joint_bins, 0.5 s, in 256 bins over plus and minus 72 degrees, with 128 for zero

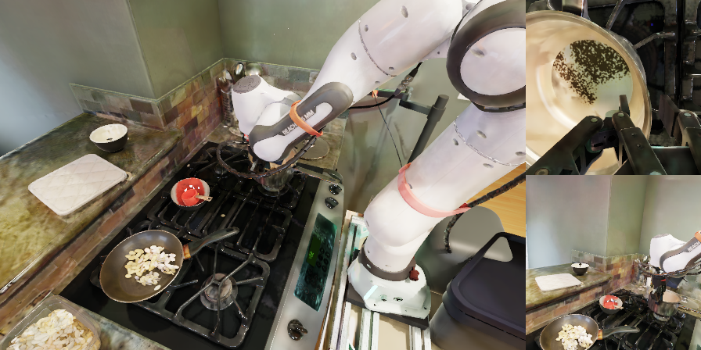R joints -29 -17 16 -151 -17 137 3, 398 -147 138, -4 -28 -96, 8 96 -28, 34. Camera 156 477 699, 28 -70 -66, -93 -37 0

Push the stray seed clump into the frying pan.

143 126 132 141 140 111 124 74
